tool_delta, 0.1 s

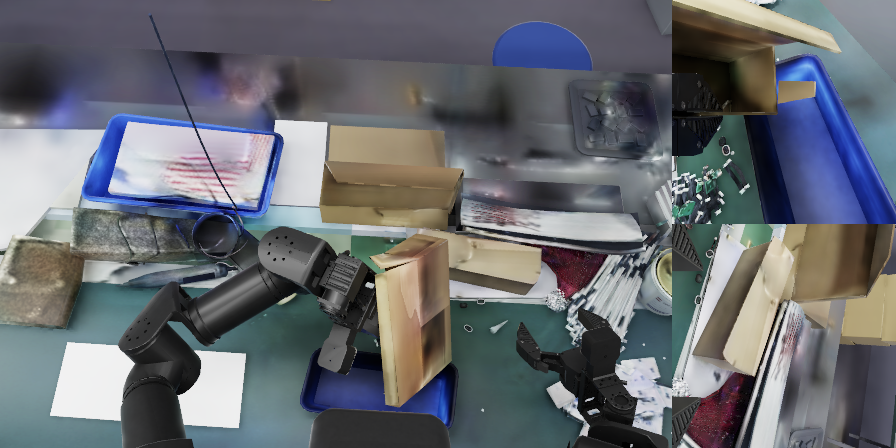R 404 1112 314, -17 58 80, 97 -3 23, 108. L 132 1142 276, 52 85 -9, -74 51 43, 3. Camera 1284, 1 91 41, 100 -1 0

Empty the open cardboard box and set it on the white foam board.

L501499501497499519497
